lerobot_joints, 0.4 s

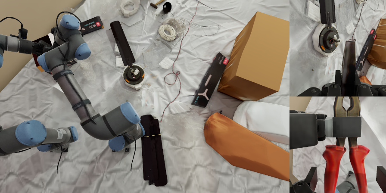R joints -58 -96 -67 -94 128 21, 460 73 526, -17 62 -77, 19 -74 -64, 78. L joints -69 -87 -76 -114 41 9, 519 88 524, 19 -74 -64, 17 -62 77, 15. Camera -15 -449 1318, 30 0 -95, -1 -100 0
{"right_j1.pos": -58.2, "right_j2.pos": -95.5, "right_j3.pos": -67.3, "right_j4.pos": -93.7, "right_j5.pos": 128.2, "right_j6.pos": 20.8, "right_grip.pos": 89, "left_j1.pos": -68.8, "left_j2.pos": -86.9, "left_j3.pos": -76.2, "left_j4.pos": -114.1, "left_j5.pos": 40.6, "left_j6.pos": 8.5, "left_grip.pos": 18}

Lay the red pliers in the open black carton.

{"right_j1.pos": -60.2, "right_j2.pos": -96.6, "right_j3.pos": -62.1, "right_j4.pos": -99.3, "right_j5.pos": 128.6, "right_j6.pos": 18.3, "right_grip.pos": 100, "left_j1.pos": -68.8, "left_j2.pos": -86.9, "left_j3.pos": -76.2, "left_j4.pos": -114.1, "left_j5.pos": 40.8, "left_j6.pos": 8.5, "left_grip.pos": 0}
